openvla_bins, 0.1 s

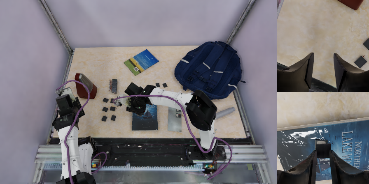R -2 112 980, -34 41 85, 10 -88 46, 21. L -334 107 917, -26 -18 95, 91 -37 18, 36. Camera 970, -3 -49 -87

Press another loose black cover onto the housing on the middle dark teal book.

128 128 128 128 128 128 30 128 128 128 128 128 128 103
